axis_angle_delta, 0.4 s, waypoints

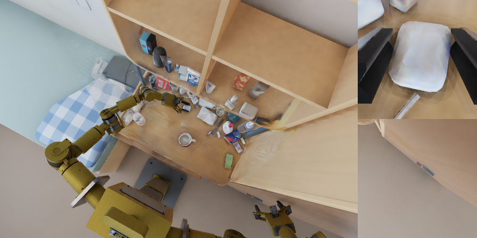R 273 -540 426, 26 -2 -96, 63 -76 19, 91. L 639 52 22, 24 -70 -67, -95 -32 0, 46. Camera 255 -60 1500, 19 9 -98, 45 -89 1

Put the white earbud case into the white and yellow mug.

right position: 0.0 0.0 0.0
left position: -1.5 -0.6 5.2; rotation: 0.90 0.43 0.03 2.3; gripper: 3.4
